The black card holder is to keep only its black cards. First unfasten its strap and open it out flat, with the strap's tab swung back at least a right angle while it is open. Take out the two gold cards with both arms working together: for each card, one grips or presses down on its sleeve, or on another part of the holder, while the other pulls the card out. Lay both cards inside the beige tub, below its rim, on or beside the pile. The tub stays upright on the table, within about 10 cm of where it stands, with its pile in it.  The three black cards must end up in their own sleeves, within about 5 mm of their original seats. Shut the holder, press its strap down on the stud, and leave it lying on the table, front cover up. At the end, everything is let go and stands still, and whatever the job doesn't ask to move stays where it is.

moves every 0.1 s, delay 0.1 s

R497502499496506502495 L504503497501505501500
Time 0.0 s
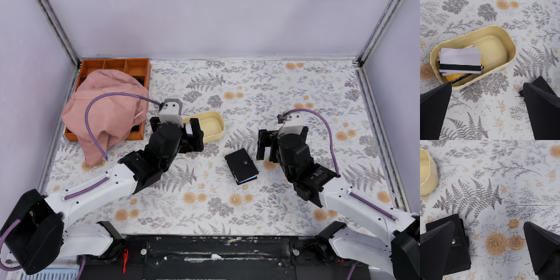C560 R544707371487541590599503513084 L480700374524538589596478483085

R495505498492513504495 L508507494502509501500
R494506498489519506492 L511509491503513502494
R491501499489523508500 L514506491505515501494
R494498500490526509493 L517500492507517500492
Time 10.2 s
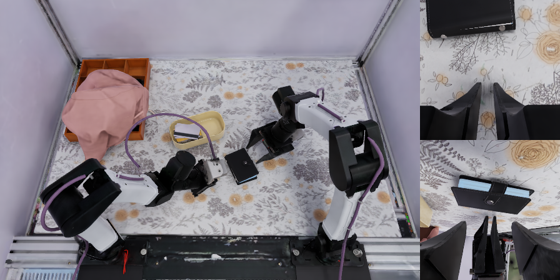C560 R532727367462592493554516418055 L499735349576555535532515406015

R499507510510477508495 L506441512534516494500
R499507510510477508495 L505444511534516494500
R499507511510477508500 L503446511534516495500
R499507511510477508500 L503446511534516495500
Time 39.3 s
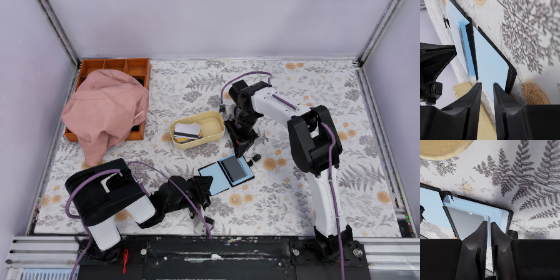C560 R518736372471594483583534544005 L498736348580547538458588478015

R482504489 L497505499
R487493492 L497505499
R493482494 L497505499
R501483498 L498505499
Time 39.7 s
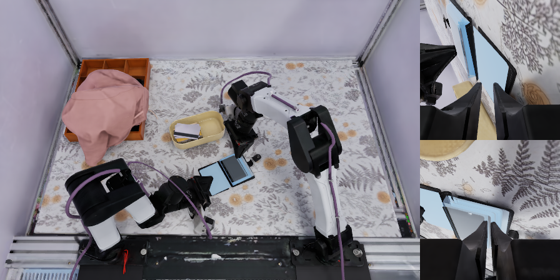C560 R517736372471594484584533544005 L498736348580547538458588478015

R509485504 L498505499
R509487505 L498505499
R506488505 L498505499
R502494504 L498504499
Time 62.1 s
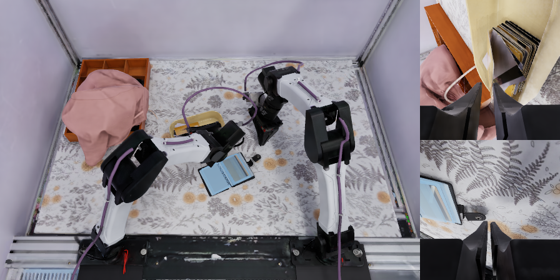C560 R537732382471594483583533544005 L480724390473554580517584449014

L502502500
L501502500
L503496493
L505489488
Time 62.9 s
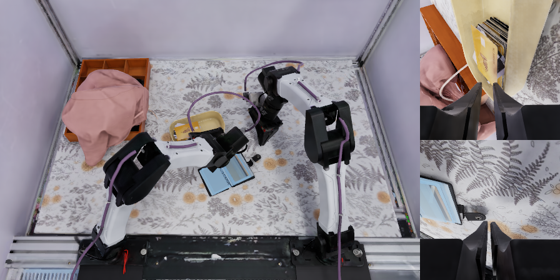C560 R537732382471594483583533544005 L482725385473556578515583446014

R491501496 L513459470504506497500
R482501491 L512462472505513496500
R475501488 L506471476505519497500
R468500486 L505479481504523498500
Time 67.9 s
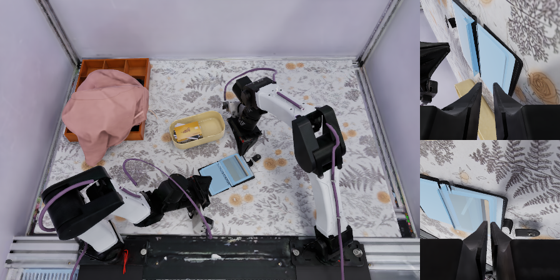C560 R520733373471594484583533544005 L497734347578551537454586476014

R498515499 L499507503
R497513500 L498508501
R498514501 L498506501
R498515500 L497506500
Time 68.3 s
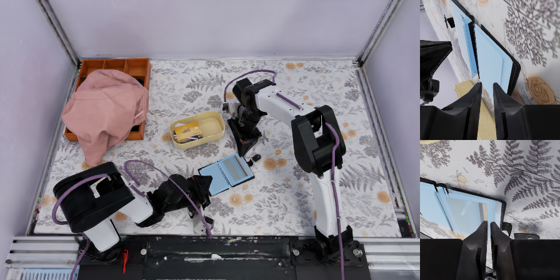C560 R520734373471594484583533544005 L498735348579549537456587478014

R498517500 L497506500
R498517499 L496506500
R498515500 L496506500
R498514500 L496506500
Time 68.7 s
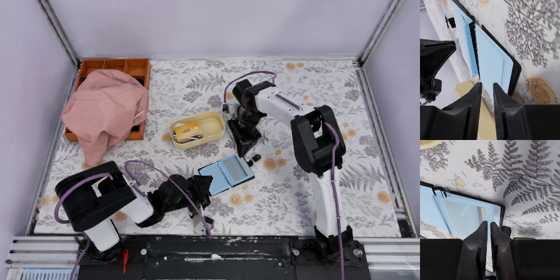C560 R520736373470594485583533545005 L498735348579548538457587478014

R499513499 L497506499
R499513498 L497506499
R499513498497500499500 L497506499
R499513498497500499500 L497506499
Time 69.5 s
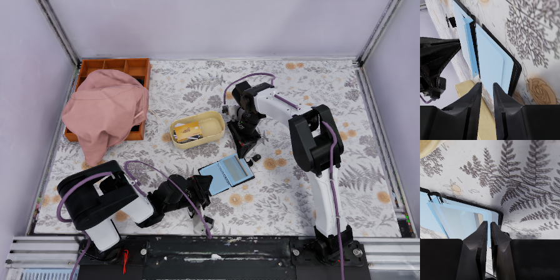C560 R520738373471594484583533544005 L498735348579548538457588479014

R499504499 L497505499
R499504499 L497505499
R499504499 L497505499
R499503499 L497505499
R499503499 L497505499
R499504499 L497505499
R499503500 L497505499
R499503499 L497505499
R499503499 L497504499
R499504499 L498503499
R499504499 L498503499
R499503499 L498503499
R499503499 L498503499
R499503500 L498503499
R499503500 L498503499
R499503499 L498503499
R499503499 L498503499
R499503499 L498503499
R499503499 L498503499
R496503498 L498502499
R494504497 L498502499
R491504495 L499502499
R488503494 L499502499
R488503494 L499502499
R489504494 L499502499
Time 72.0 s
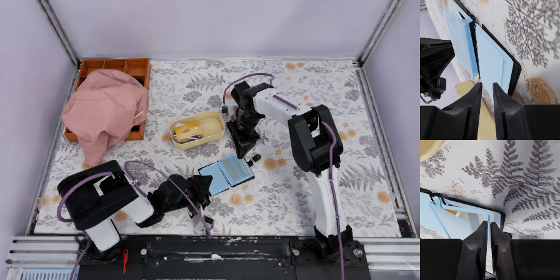C560 R519738372471594484584533543005 L498735348579548538457588479014

R488503494 L499502499
R488503494 L499502499
R487503493 L499502499
R486503493 L499502499
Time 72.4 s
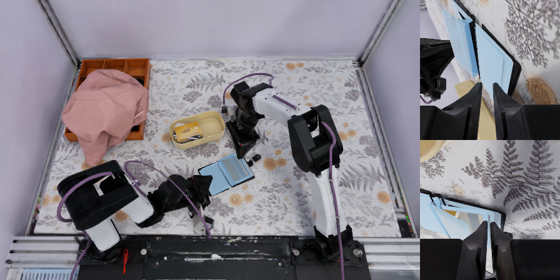C560 R519738372472595484585532543005 L498735348579548538457588479014

R486503493 L499502499
R485503492 L499502499
R485503492499498502500 L499502499
R485503492499498502500 L499502499
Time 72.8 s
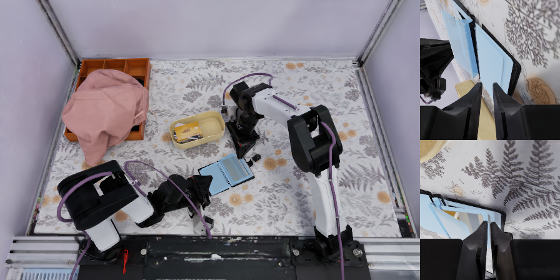C560 R519738372473595484585531542005 L498735348579548538457588479014

R485503493499498502500 L499502499
R485503492499497503500 L499502499
R483503491499497503500 L499502499
R481503490499498503500 L499502499
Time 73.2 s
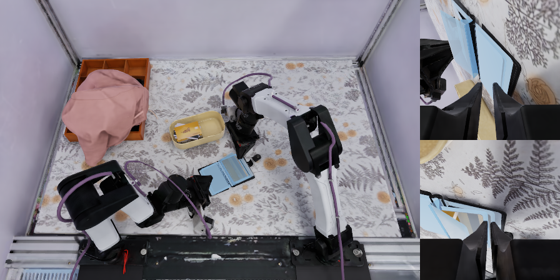C560 R519738372474595485585531543005 L498735348579548538457588479014

R480503490499498503500 L499502499
R479503489499498503500 L499502499
R477503489499497504500 L499502499
R476503488498497504500 L499502499
R477503488498497505500 L499502499
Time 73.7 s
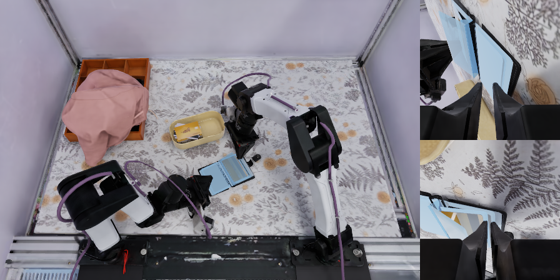C560 R519738372475596485586529543005 L498735348579548538457588479014

R478504489498497505500 L499502499
R485504492498498504500 L499502499
R489504494498499504500 L499502499
R489504494498499504500 L499502499
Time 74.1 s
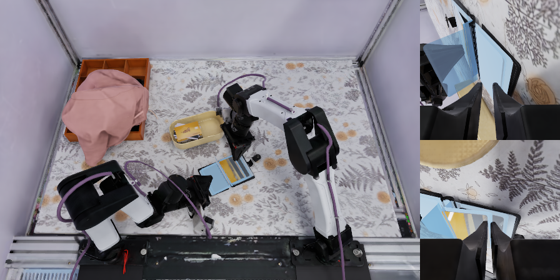C560 R516738371474595485585530544005 L498735348579548538457588479014

R489504494498499504500 L499502499
R489504494498499504500 L499502499
R489504494498499504500 L499502499
R489504494498499504500 L499502499
R489504494498499504500 L499502499
R489504494498499504500 L499502499
R489504494498499504500 L499502499
R489504494498499504500 L499502499
R489504494498499504500 L499502499
R489504494498499504500 L499502499
R495493497498499504500 L499502499
R500482500498499504500 L499502499
R501469499498499504500 L498486499
R502457498498499504500 L497471498
R492460491499500504500 L491469495
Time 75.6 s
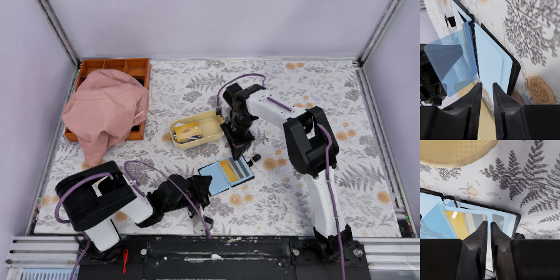C560 R516737371475595484585530544005 L497735347578551537455586477014

R483467484500500504500 L491467496503500497500
R477475476501500504500 L496461500507501491500
R471477471502500504500 L500457502509502488500
R469478472502500505500 L510453508511502486500
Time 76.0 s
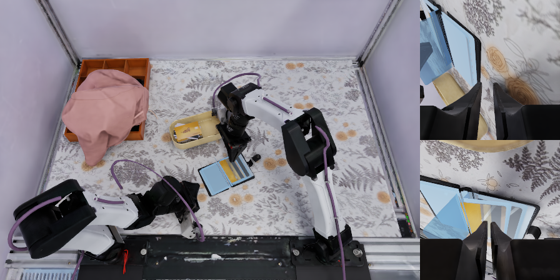C560 R511734366476595480584531544005 L486737342570563534446578467014

R467477478504502506500 L519453511512503485500
R464478485505503506500 L527454514513504484500
R463480486505503506500 L530454515514504483500
R472479492505503506500 L530452516514504482500
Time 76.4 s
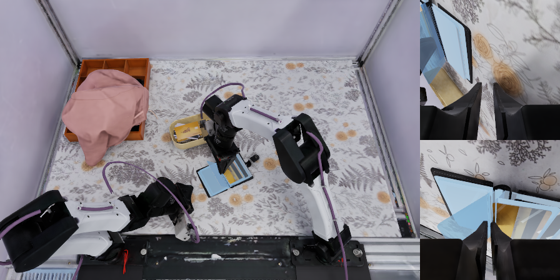C560 R502736357477595479584531545005 L482737340568565534445576465014

R482479499504503506500 L530452516514504482500
R504476516504503505500 L530453516514504483500
R520474527504503505500 L530453516514504483500
R526472532504502505500 L528454516514504483500
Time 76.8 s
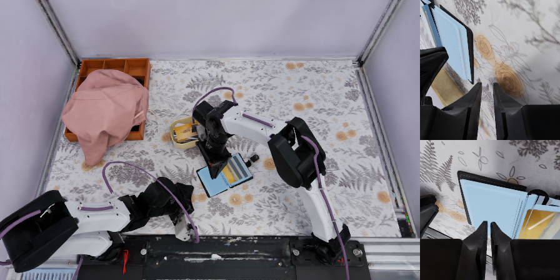C560 R498736354476595480584531545005 L483736340569564533445576466014

R533473537504501505500 L525458515513503485500
R535474535504499505500 L519466512510502487500
R527476527504497505500 L513475509508501491500
R529484524503496504500 L519484512506500493500
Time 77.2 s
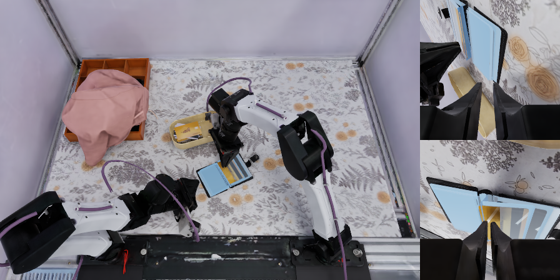C560 R507734364474595482586531541005 L488729343575556535451583473014

R530490524502496504500 L526490515504499495500
R525491520502496504500 L524495514503499496500
R516491513502496504500 L525501515502498497500
R508488508502497504500 L522503513502498497500
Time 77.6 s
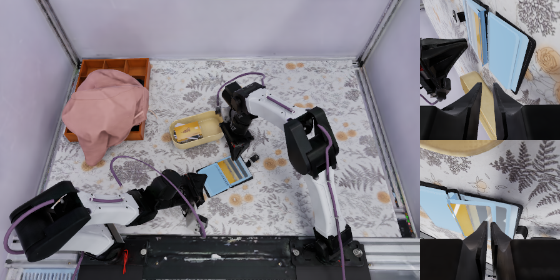C560 R515735370474595482585531541005 L494727346578552536454586476014

R502485504502497504500 L520504512501497498500
R500489502502497504500 L517504511501497498500
R500493502502498503500 L514503510501497498500
R500495502502498503500 L513506509500497498500
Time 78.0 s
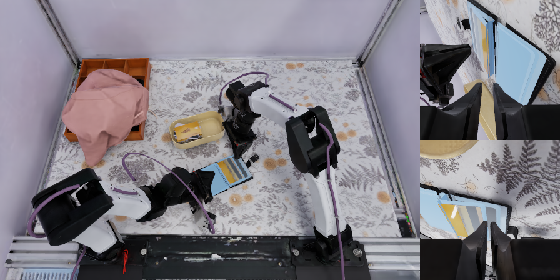C560 R517736371473595482585532542005 L501729350578551536454586478014

R500498501501498503500 L510508508500497499500
R501497501501498503500 L506505505500496499500
R501499500501498503500 L505505504500496499500
R501499500501498503500 L505506504500496499500
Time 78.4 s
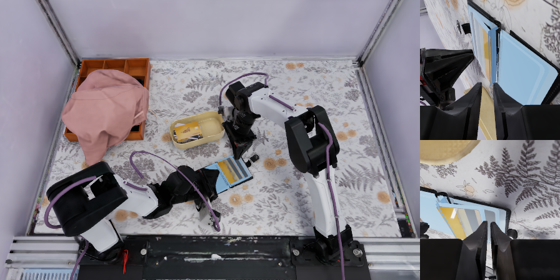C560 R517737371473595482585532542005 L503730351578551536454586478014

R500500500501498503500 L505509504499497499500
R500500501501498503500 L504511504499497499500
R500501501501498503500 L503508504499497499500
R500501501501498503500 L503505503499497499500
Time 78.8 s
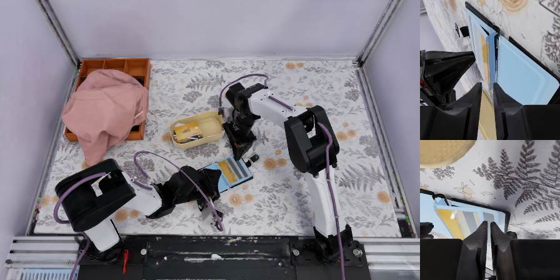C560 R517738371473595482585532542005 L505732352578551536454586478014

R500501501502498503500 L502502503499497498500
R500501501501498503500 L500502502499497499500
R500501501501498503500 L499504501499497499500
R500501501501498503500 L498505500499497500500
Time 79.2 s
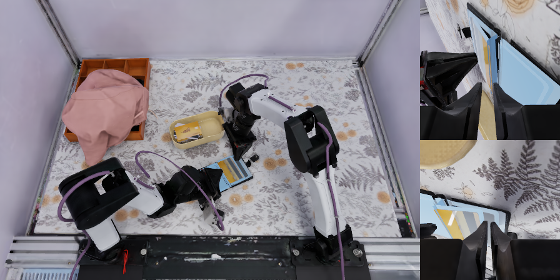C560 R517738371473595482585532542005 L506732352579550536455587479014

R500501501502498503500 L498505500499497500500
R501501501502498502500 L498505500499497500500
R501501501501498502500 L498504500
R501501501502498502500 L498503500
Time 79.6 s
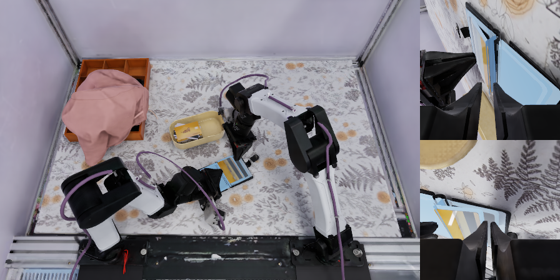C560 R517738371473595482585532542005 L506733353578549537456587478014

R501501501502498502500 L498502500
R501501501502498502500 L498501499
R501501501502498502500 L498502498
R501501501502498502500 L498502498
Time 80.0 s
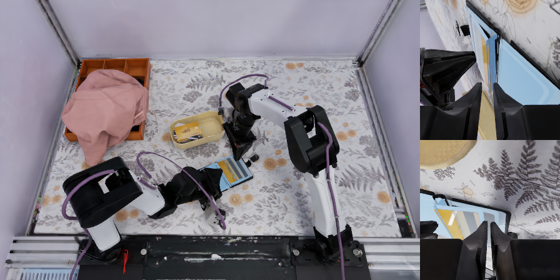C560 R517738371473595482585532542005 L506733353578549539457587477014

R501501502502498502500 L501505497499499501500
R500501501502498502500 L503508497499498501500
R501501501502498502500 L503508497
R501501501502498502500 L501505500
R501501502502498502500 L503502503
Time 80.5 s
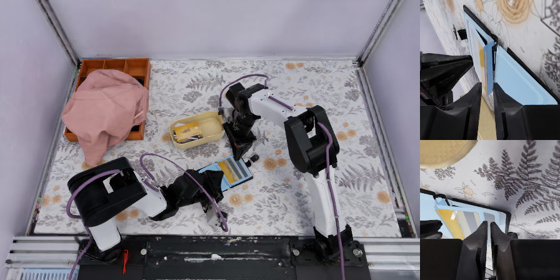C560 R517738371473595482585532542005 L507734352578549539457587477014

R501501502502498502500 L506502505
R501502501502498502500 L510501506
R501502501502498502500 L513501507
R501503501502498502500 L510501505
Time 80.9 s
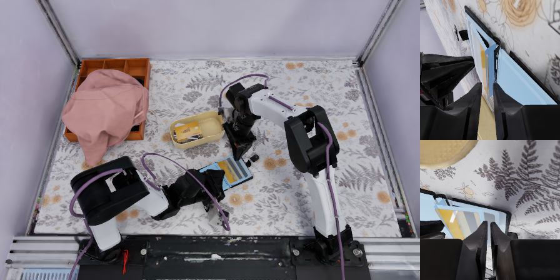C560 R517738371473594482585533542005 L509734353578549540457587476014

R501503500502498502500 L506502503
R501504500502498502500 L503502502499500501486
R501505500502498502500 L502501502499500501486
R501505500 L502501502500500501493
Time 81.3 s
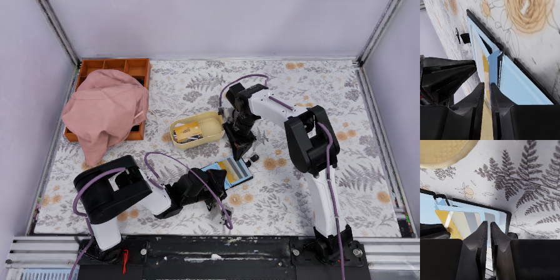C560 R517738371472594482585533542005 L510734353578549539457587476005

R501505500 L503500502
R501505500 L498500500
R501505500 L493501497
R501505500 L487502494
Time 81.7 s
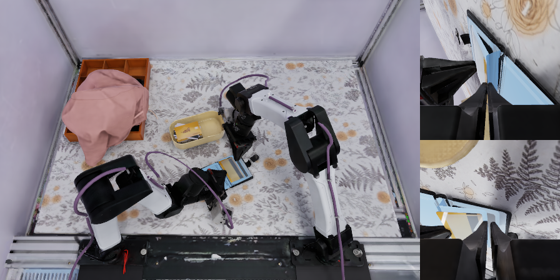C560 R517738371472594482585533542005 L510734354578549539457587476002

R501505500 L483502492
R501505500 L479503489
R501505500 L477503488
R501505500 L477504488
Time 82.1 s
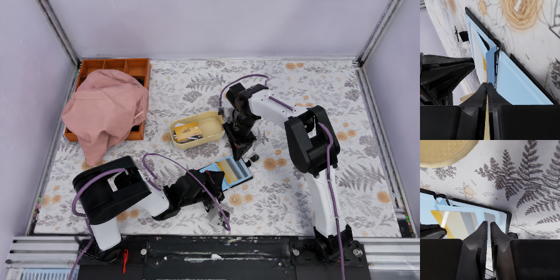C560 R516738371472594482585533542005 L508734352578548540458588476002

R501505500 L476504488
R501505500 L478500489
R501505500 L479497490
R501505500 L481496491499500503500
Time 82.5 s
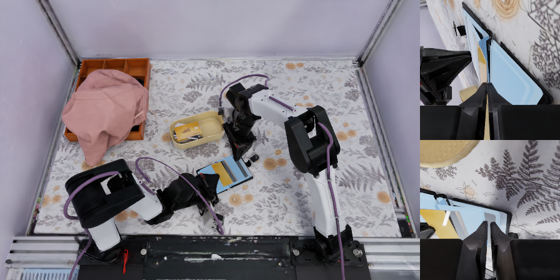C560 R516738371472594482584533542005 L503733349578548540458588477002

R501505500 L485497493
R502505500 L487498494
R502505500 L487498495
R502505500 L486496495
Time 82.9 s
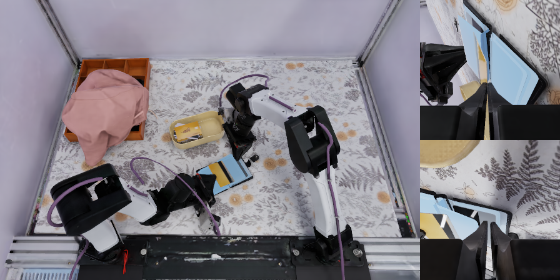C560 R516738371472594482584533542005 L501732348578549540457587476002

R501505500 L486494494
R501505500 L487495495
R502505500 L489497496
R502505500 L491500497
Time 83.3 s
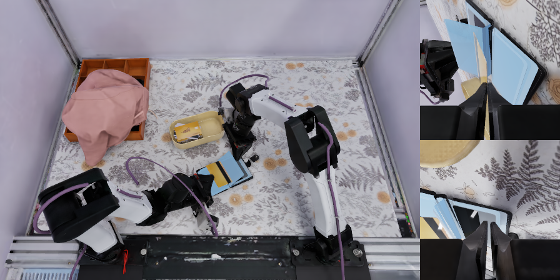C560 R516738371472594482584533542005 L500730348577549540457587476002

R501505500 L492501498
R501505500 L492501498
R502505500 L492501498
R502505500 L494500498
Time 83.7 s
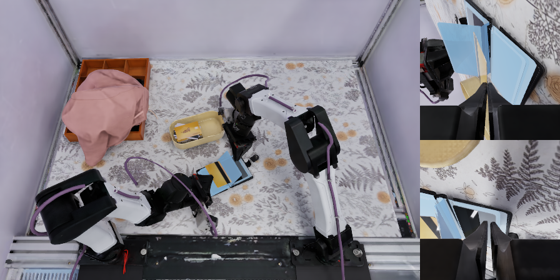C560 R516738371472594482584533542005 L499730347577550540457587475002

R501505500 L497501498
R502505500 L499501498
R502505500
R502505500
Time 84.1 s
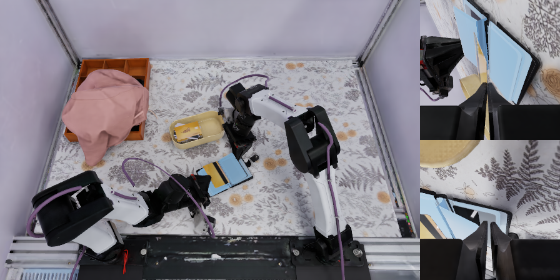C560 R516738371472594482584533542005 L497730347577550540456587476002

R501505500
R502505500
R502505500
R502505500 L499484501
R501505500 L497470501
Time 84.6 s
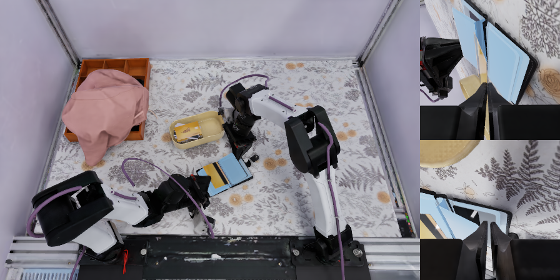C560 R516738371472594482584533542005 L497730347577550539456586476002

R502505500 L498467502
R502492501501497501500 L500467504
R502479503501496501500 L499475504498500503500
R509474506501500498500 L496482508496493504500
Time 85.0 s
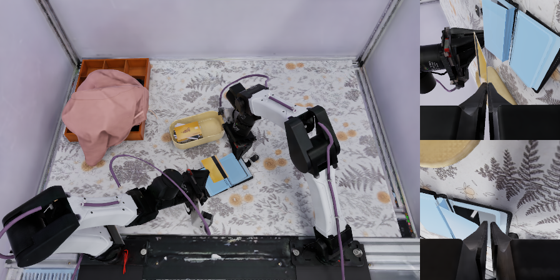C560 R516738371472594482584533542005 L496719347579546541459589478002

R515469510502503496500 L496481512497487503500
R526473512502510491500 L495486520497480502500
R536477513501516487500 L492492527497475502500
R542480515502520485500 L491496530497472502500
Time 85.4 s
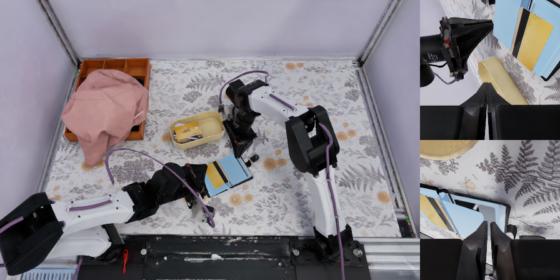C560 R518735372475595482586530540005 L495714350574549547460587473000

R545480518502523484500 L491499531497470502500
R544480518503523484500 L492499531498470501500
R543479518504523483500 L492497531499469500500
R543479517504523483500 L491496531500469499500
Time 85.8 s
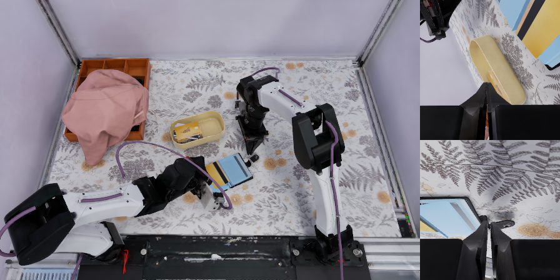C560 R529735375486598484596517522005 L492715358559552561465585461000

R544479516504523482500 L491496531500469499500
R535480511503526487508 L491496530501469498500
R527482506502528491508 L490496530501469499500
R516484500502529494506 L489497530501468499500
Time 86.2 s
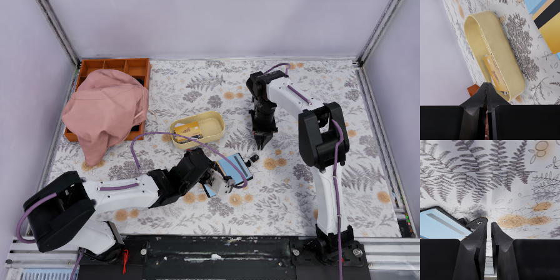C560 R539734379497599487600503498012 L490715367539553575476585452000

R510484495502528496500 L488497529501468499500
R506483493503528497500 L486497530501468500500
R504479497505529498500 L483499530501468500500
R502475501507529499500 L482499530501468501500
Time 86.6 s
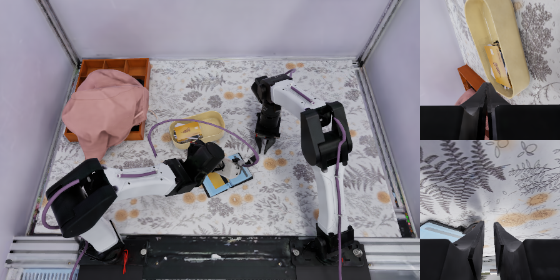C560 R541737376498598483597497476012 L490715375522554581488584447000

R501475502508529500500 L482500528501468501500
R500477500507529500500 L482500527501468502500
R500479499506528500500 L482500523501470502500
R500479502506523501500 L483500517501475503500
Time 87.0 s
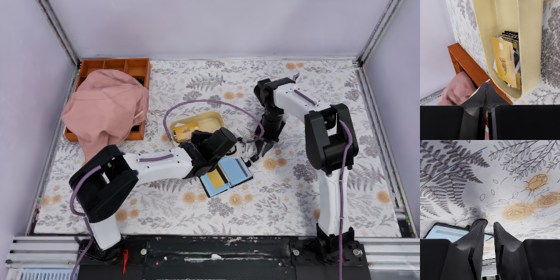C560 R540736373498599485588495453012 L487715384501555584502584445000

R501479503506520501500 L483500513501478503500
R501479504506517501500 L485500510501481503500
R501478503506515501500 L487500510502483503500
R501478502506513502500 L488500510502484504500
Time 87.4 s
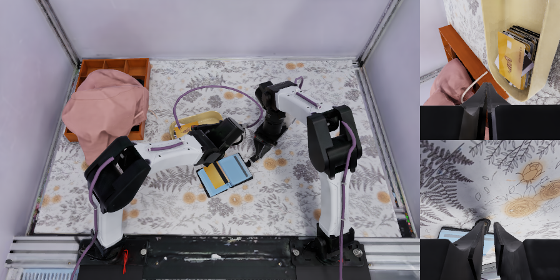C560 R539736372497599486579494439012 L485715388487556582512583445000

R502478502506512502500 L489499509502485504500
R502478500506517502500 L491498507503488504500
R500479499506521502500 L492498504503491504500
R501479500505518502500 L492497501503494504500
